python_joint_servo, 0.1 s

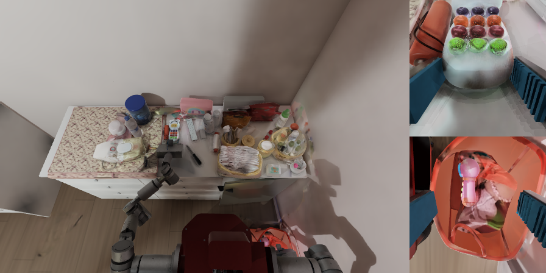R joints 56 -80 63 87 -21 -47 -146, 44 -382 -358, 17 -6 -98, 11 -99 8, 74. L joints -123 -77 142 -91 11 69 -57, 648 283 18, 82 2 -57, 2 -100 0, 60. Camera 76 50 1128, 48 3 -88, 1 -100 -2
right.servo_j([0.976, -1.390, 1.093, 1.520, -0.360, -0.818, -2.543])
right.gripper.move(0.074)
left.servo_j([-2.155, -1.344, 2.480, -1.591, 0.194, 1.202, -1.003])
left.gripper.move(0.060)

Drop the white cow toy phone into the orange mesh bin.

right.gripper.move(0.073)
left.servo_j([-2.172, -1.341, 2.480, -1.625, 0.173, 1.244, -0.991])
left.gripper.move(0.020)
